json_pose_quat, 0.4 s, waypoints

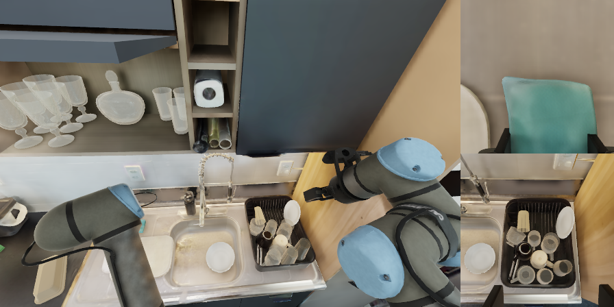R 374 -325 719, 44 -3 -90, 1 -100 4, 88. L 656 479 147, 0 14 -99, 100 2 0, 67. Camera 43 12 1183, 77 -10 -63, -9 -99 4
{"right": {"position": [0.374, -0.325, 0.719], "rotation": [0.016, 0.974, 0.007, 0.226], "gripper": 0.088}, "left": {"position": [0.656, 0.479, 0.147], "rotation": [0.050, -0.700, -0.711, -0.048], "gripper": 0.067}}

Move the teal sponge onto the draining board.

{"left": {"position": [0.656, 0.479, 0.143], "gripper": 0.026}}
